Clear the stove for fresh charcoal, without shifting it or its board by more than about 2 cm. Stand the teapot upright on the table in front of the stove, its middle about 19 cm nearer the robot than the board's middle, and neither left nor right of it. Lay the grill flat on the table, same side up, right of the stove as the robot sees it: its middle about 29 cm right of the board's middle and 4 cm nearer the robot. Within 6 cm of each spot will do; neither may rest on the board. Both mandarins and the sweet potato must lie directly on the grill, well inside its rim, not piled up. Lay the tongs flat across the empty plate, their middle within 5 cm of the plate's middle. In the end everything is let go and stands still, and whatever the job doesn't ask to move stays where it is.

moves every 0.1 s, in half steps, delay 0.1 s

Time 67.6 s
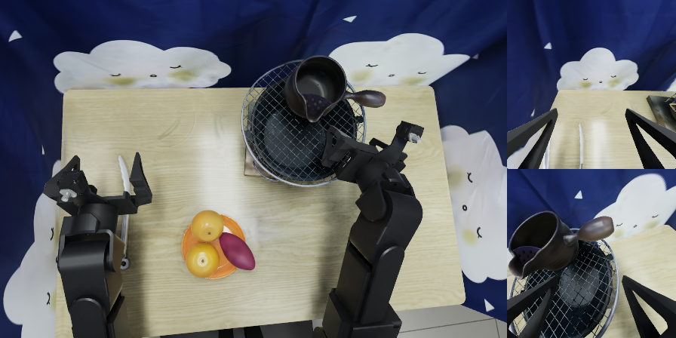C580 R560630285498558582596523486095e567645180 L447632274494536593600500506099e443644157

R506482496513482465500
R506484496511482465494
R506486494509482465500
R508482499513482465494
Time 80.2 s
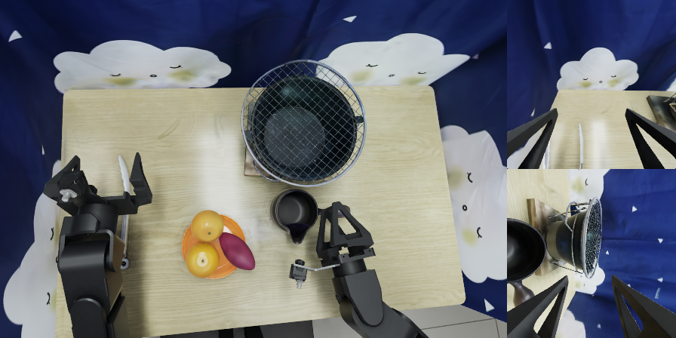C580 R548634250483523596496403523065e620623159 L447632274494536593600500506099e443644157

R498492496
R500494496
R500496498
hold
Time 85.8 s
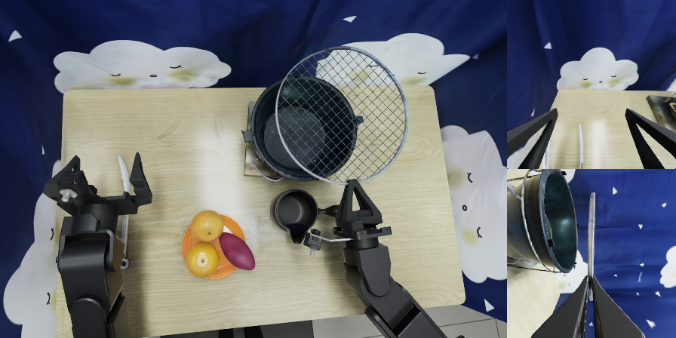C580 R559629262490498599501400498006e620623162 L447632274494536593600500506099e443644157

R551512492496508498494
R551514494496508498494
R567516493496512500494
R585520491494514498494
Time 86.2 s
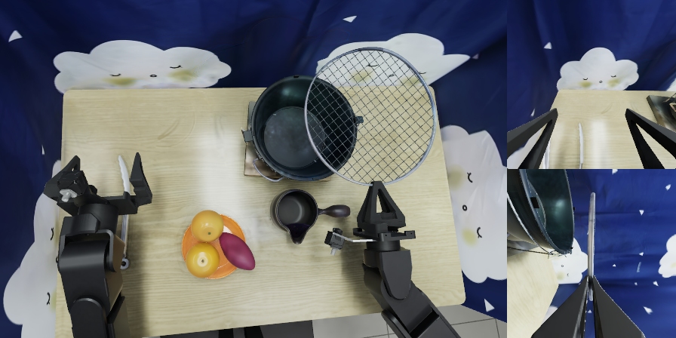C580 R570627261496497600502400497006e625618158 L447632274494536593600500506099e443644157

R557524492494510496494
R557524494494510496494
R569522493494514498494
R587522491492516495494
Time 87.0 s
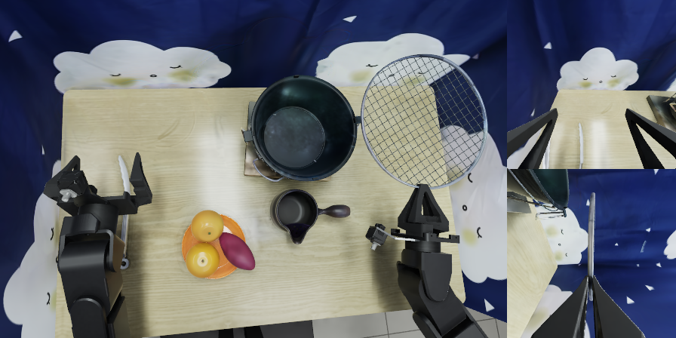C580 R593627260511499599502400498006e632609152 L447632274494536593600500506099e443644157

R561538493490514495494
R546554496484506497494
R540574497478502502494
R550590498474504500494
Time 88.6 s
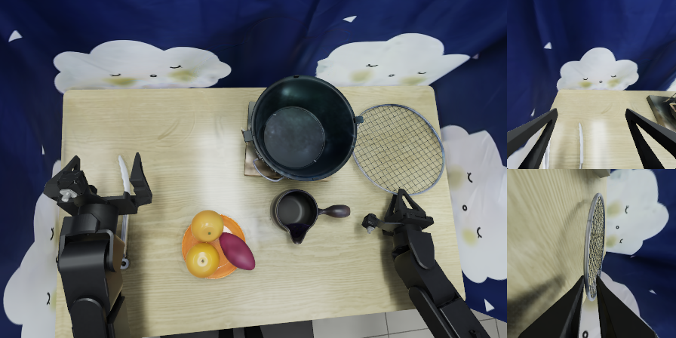C580 R607671260516545588510411544018e631612157 L447632274494536593600500506099e443644157

R506552472472500502500
R505538456482500499504
R505532458488500499506
R496496446490500499540
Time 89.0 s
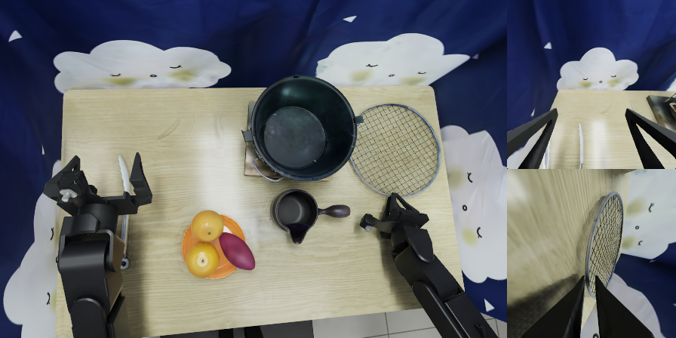C580 R607678257515558580511418557017e632610159 L447632274494536593600500506099e443644157

R489456435494500500540
R486462451498496502534
R492488479498498502515
R500506494498502500505
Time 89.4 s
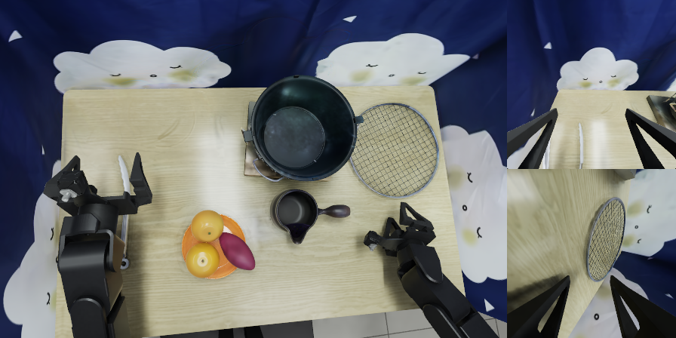C580 R606672248514560579510420559062e636604154 L447632274494536593600500506099e443644157

R500508494
R500510494
R501510492
R500508494
R500508494
R500508494
R500508494
R500504496
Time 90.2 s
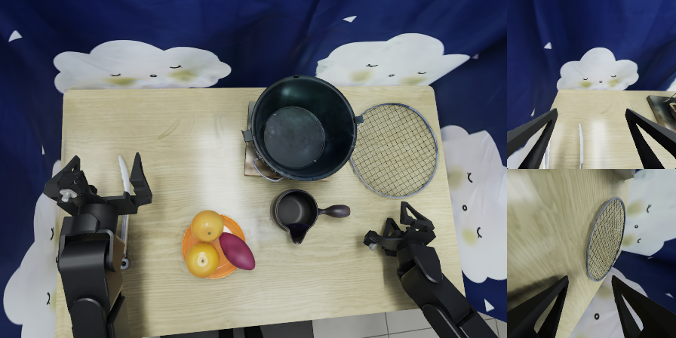C580 R606672248515560579511420559065e636604154 L447632274494536593600500506099e443644157

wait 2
R477494484496502506500
R450488468491504513500
R427478462490504519500
R421472464490504521500
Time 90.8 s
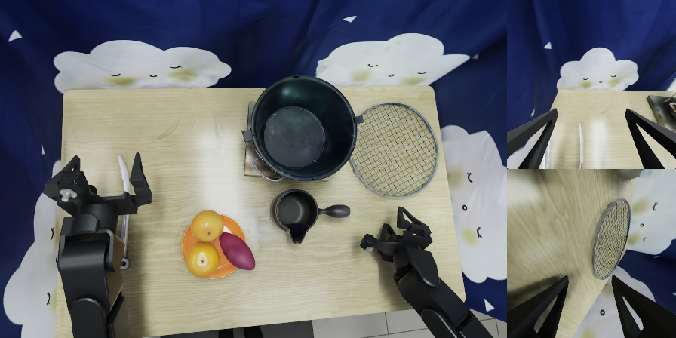C580 R602673244515565574516424563065e635604152 L447632274494536593600500506099e443644157

R422470466492504521500
R426470466492504519500
R424474466492504519500
R422474468492504519500
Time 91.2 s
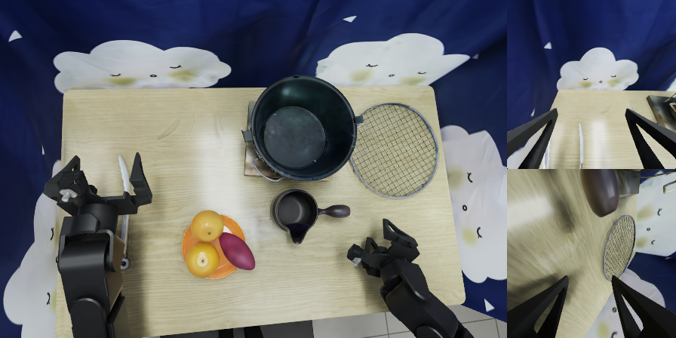C580 R589669237511572568529432567065e633606149 L447632274494536593600500506099e443644157

R420476466490504521500
R418476466490502521500
R420476470490504521500
R420478472490504521500
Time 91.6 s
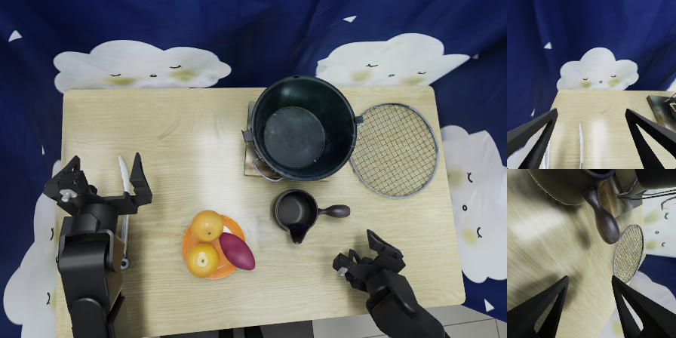C580 R576666230505579562540442571065e628611146 L447632274494536593600500506099e443644157

R420476476492504521500
R419474482492504521500
R417476483492504521500
R417476485494504520500
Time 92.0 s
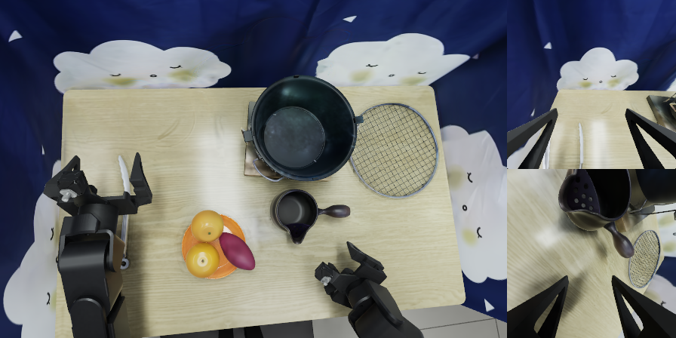C580 R562664224498584554550454573065e621618144 L447632274494536593600500506099e443644157

R417478485492504519500
R417478485492504521500
R418478492494504520506
R419480490492504519506
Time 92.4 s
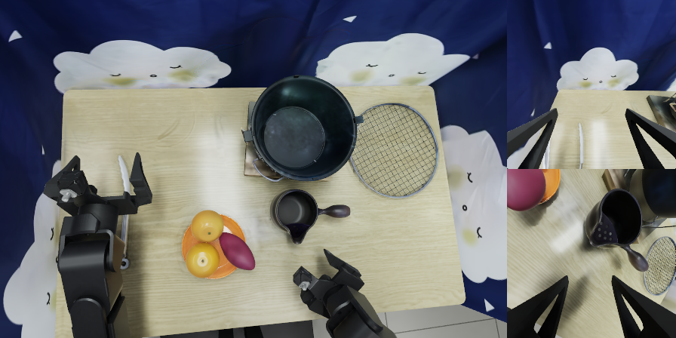C580 R548662220490587548558466574066e610626143 L447632274494536593600500506099e443644157

R418480492492504519500
R420482494492506519500
R418484496492506519500
R424486496493504517500
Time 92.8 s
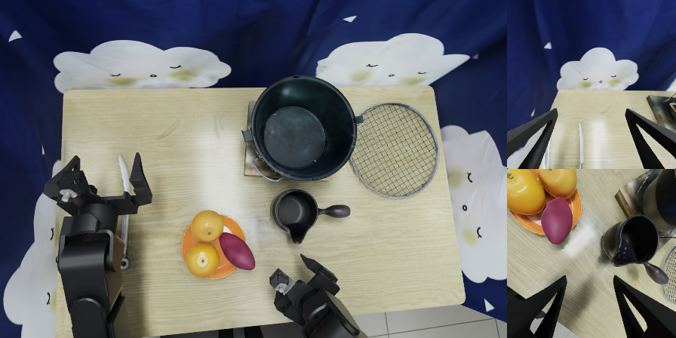C580 R533659218482589543565478573070e598633143 L447632274494536593600500506099e443644157

R450492498495502512500
R462500499495502508506
R464504499494502506506e456512495
R460502499495502508500e452512494
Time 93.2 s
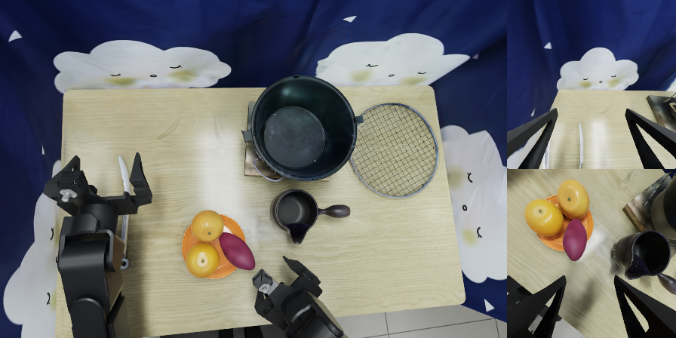C580 R523657217476588540568486572074e588637143 L447632274494536593600500506099e443644157

R470500502495504508500
R482506499
R482506499496500502500
R480502500498500504500
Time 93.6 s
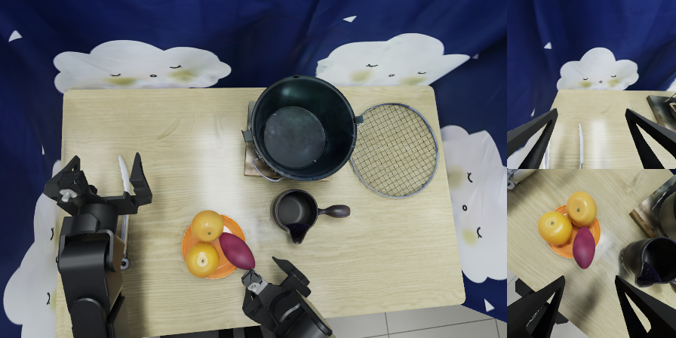C580 R517657217473588538570491571075e581639142 L447632274494536593600500506099e443644157

R482502503498502504500
R482504501e474504494
R480502500498500504500
R490504499
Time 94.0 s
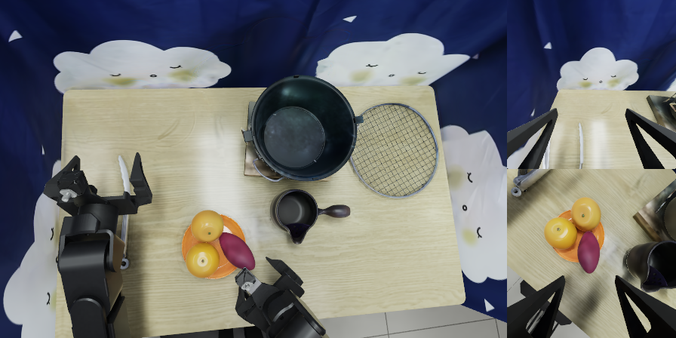C580 R514656217471588538571493570075e578640142 L447632274494536593600500506099e443644157

R500508500
R502508500
R502506500
R502506498
R502506498
R502506500
hold
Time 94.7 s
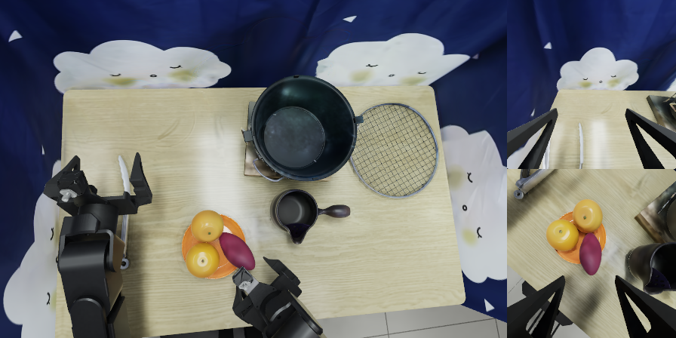C580 R513657217471588537571494570075e576640142 L447632274494536593600500506099e443644157

hold
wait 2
R489524513
R478548526
R478554528
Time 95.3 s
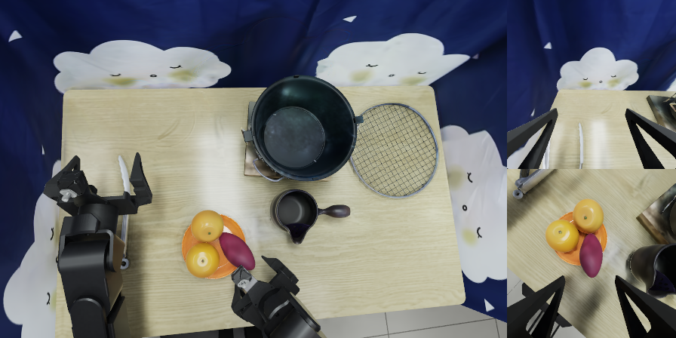C580 R512660218470588537571495571075e576640143 L447632274494536593600500506099e443644157

R478554530
R475558532
R484544525
R486538519
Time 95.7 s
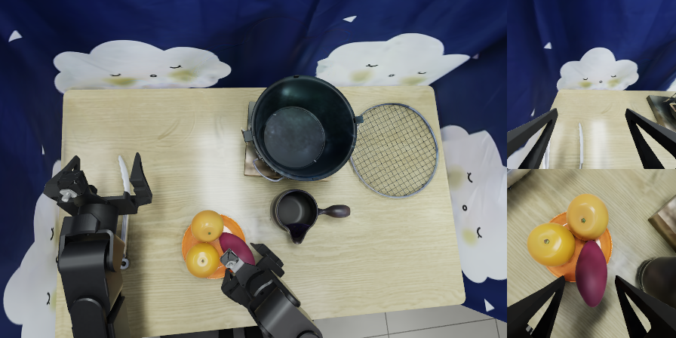C580 R507670223470588536571495571075e573642147 L447632274494536593600500506099e443644157

R486536521
R489528515e498506524
R497512508e503504516
R496498502502498498460
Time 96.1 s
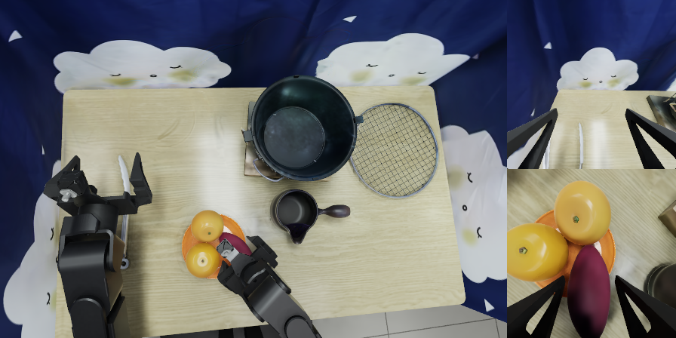C580 R506676227471588536572495569075e572643150 L447632274494536593600500506099e443644157

R498498500500498498460
R496498500500498500463
R498496502502498500474
R498498500502498500474
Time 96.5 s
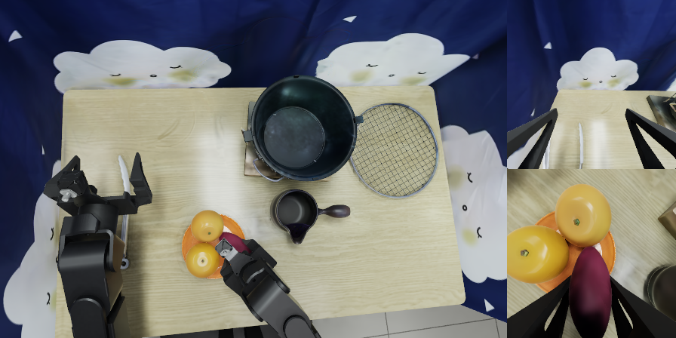C580 R505676227471588536572495570052e572643151 L447632274494536593600500506099e443644157

R500498502502500498474
R512452499
R524406498
R547386514509506509490
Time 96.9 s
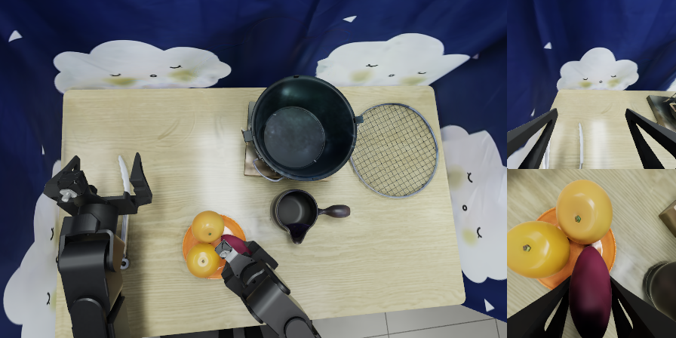C580 R507673225473590534571495571052e573643151 L447632274494536593600500506099e443644157

R570394530515512511490
R586428533514514505490
R576446532514514505490
R570456530511514507490
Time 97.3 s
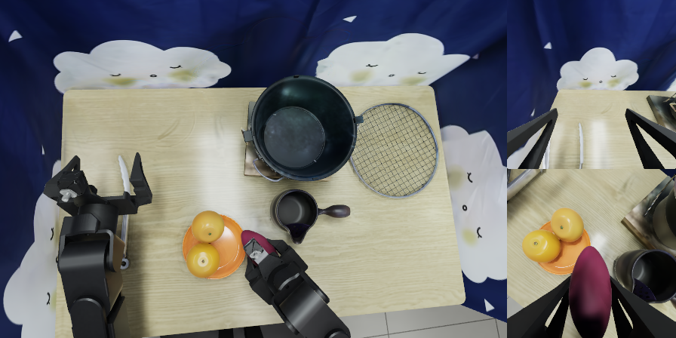C580 R519658229471587540575495566052e579642151 L447632274494536593600500506099e443644157

R551468520508510505490
R553468518508510503490
R557466520510510507490
R574460528512514503490
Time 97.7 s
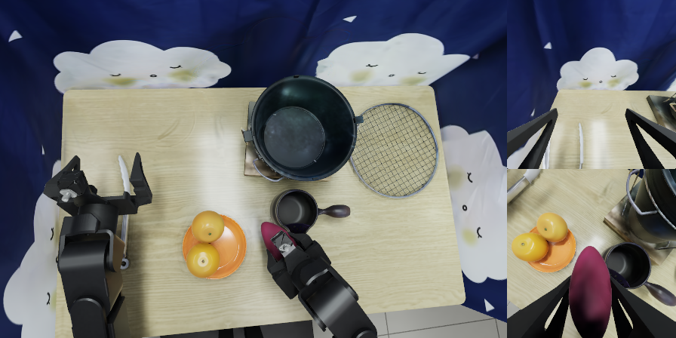C580 R528653233470584545579495561052e586640151 L447632274494536593600500506099e443644157

R555470518508510501490
R549474520508510505490e540486503
R558476527510512507490e550480502
R576476534512512501490
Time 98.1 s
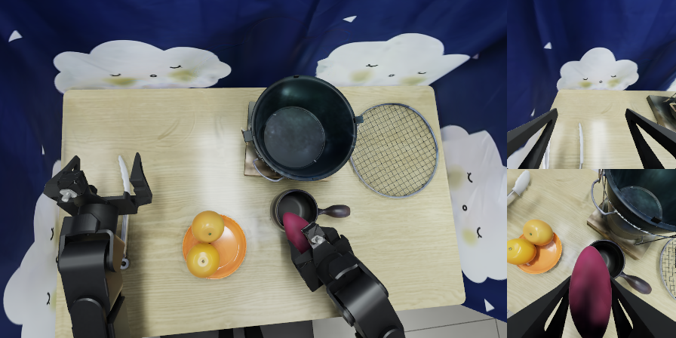C580 R539649238471582550584496555052e593638151 L447632274494536593600500506099e443644157

R550480522508508503490
R548486524506510502490
R556490532508512505490
R573494542510514503490
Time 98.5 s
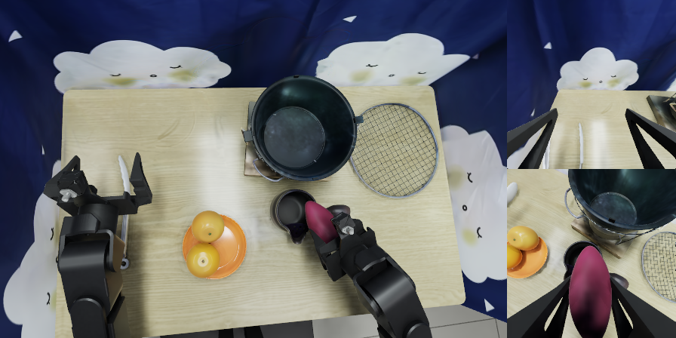C580 R549646243472578556587495549052e601634152 L447632274494536593600500506099e443644157

R556504528504512502490
R552510530502512502490
R553510538506512504490
R573514548508514503490
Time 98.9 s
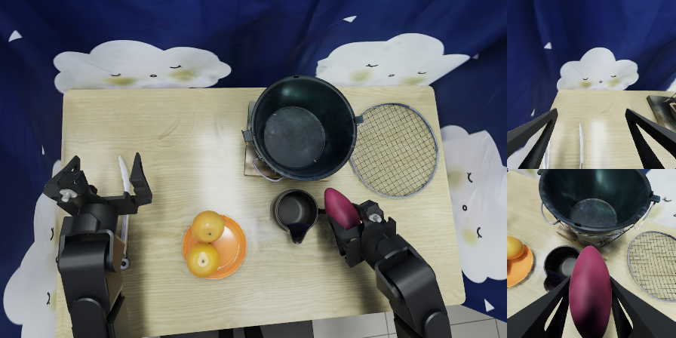C580 R559646250474574562590496543052e605632152 L447632274494536593600500506099e443644157

R554514530504512502490
R550518530502512502490
R551518540506512504490
R566524549504514504490
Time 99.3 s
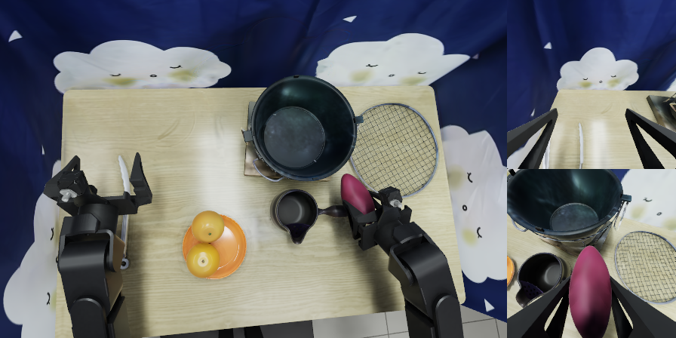C580 R569648257477570567593497536052e607631153 L447632274494536593600500506099e443644157

R552520532502510502490
R548522532502510502490
R551524538504512504490
R564530549506514504490
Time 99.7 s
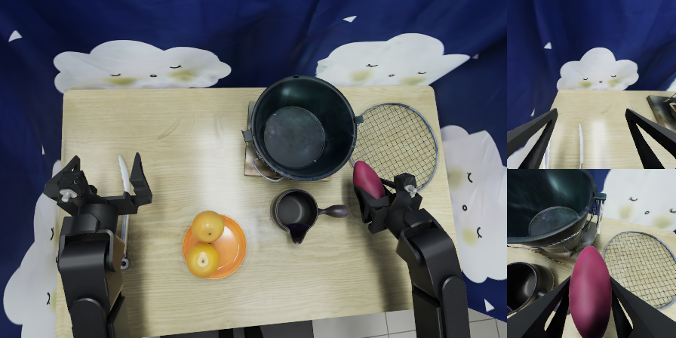C580 R577652264479568571595498530052e609631156 L447632274494536593600500506099e443644157

R550522534502510502490
R548526530500510502490
R549524540506512504490
R559530545506514504490
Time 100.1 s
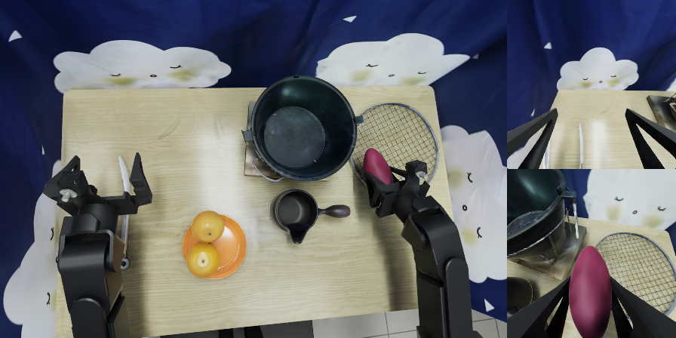C580 R586656272482564574597500524052e610631160 L447632274494536593600500506099e443644157

R548526532502510502490
R540522523500508502490
R536516525502508502490
R536514525502508502490
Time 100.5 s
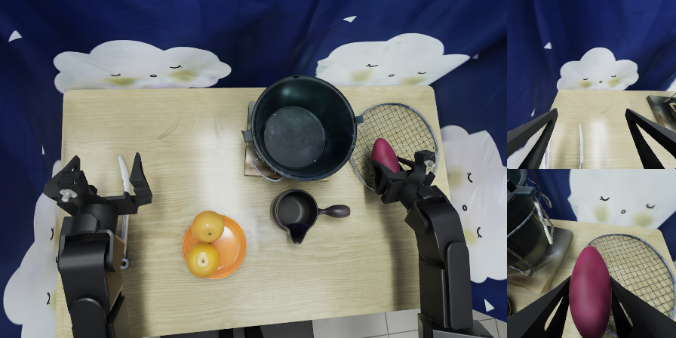C580 R593660279485562577598501518052e610631164 L447632274494536593600500506099e443644157

R531512518502508502490
R527510514502506502490
R521508512
R521506512502504502490
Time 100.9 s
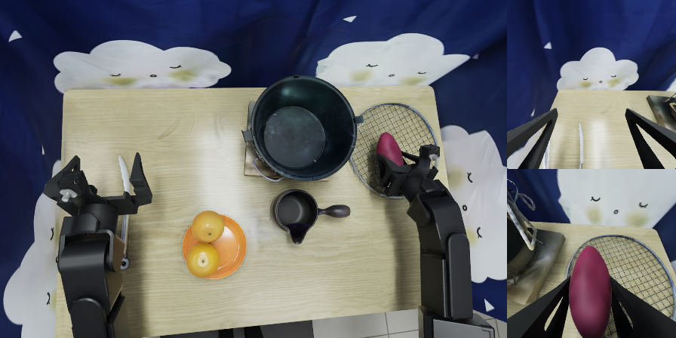C580 R597663282487561578599502515052e610631167 L447632274494536593600500506099e443644157

R519504510
R519506510502506502490
R519504510
R513504507
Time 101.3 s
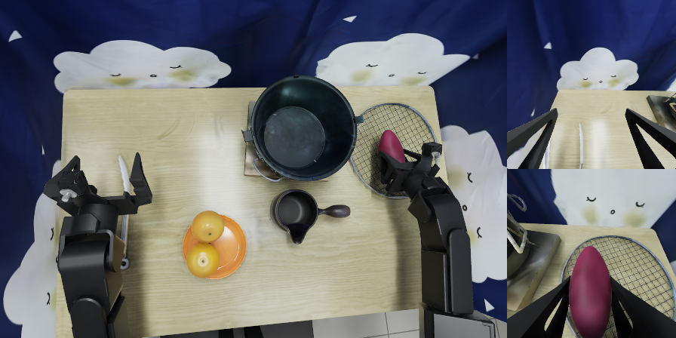C580 R599664284487560579599503514052e610631168 L447632274494536593600500506099e443644157

R510502503
R508500501
R508498501
R506498500
R506498500
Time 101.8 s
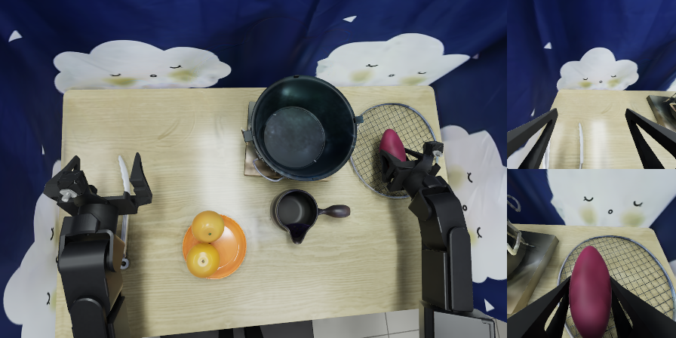C580 R601664285488560579599503513052e610631169 L447632274494536593600500506099e443644157

R504498500
hold
hold
hold
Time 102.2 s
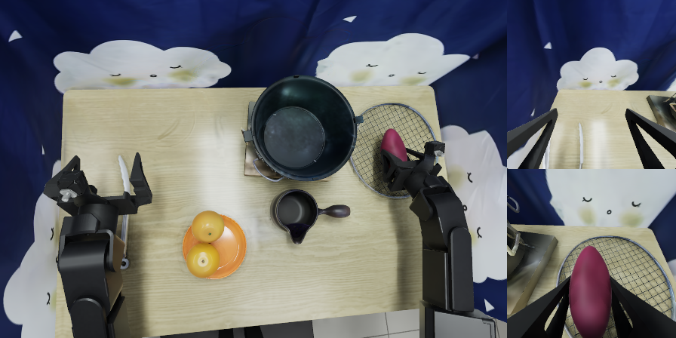C580 R601664285488560579599503512052e610631169 L447632274494536593600500506099e443644157

hold
R500520506
R497538512
R495548512
R490544505
R490536503
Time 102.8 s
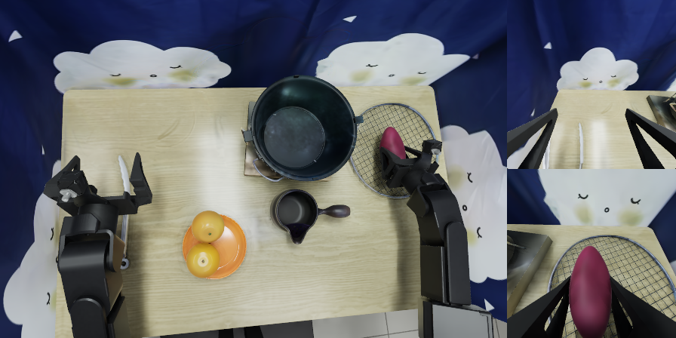C580 R603668287489558580599503511052e610631171 L447632274494536593600500506099e443644157

R486528503
R484524501
R484522501
R486524499
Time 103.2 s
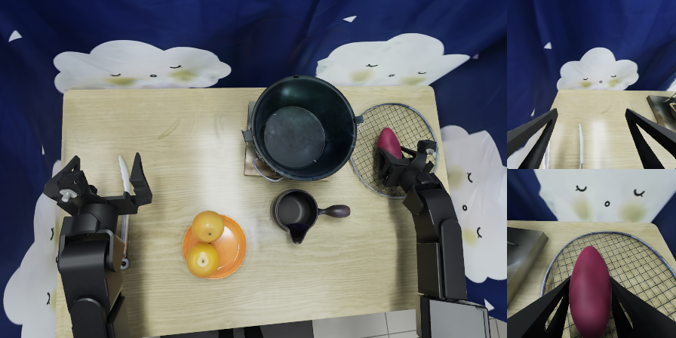C580 R603672288490559580599503511052e610631173 L447632274494536593600500506099e443644157

R486526499
R484526499
R484520499
R484512499498498500521
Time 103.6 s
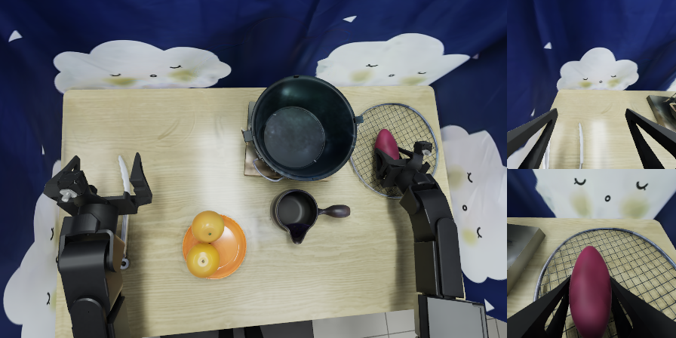C580 R603675288490559580599503511052e609631173 L447632274494536593600500506099e443644157

R484508501498498500521
R484506501500498500518
R484506501
R484510497
